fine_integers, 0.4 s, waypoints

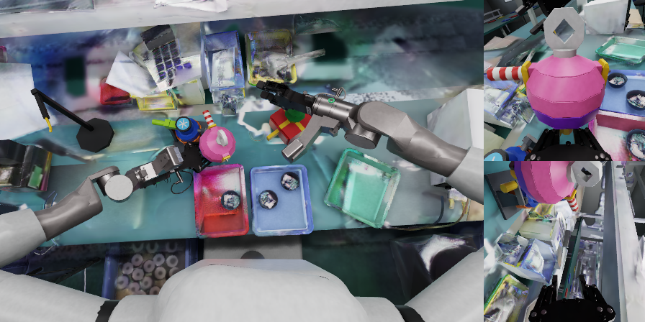R 486 -29 265, 49 83 -27, 7 27 96, 36. L 366 116 143, 45 -82 -36, -89 -40 -21, 20. Camera 138 3 855, 27 4 -96, 1 -100 -4
48610,-2923,26456,5095,21902,16248,3575,36619,11621,14295,18117,-13607,14210,1987

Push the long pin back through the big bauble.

48610,-2923,26456,5090,21892,16249,3636,32928,23124,12738,21650,-9974,17523,0
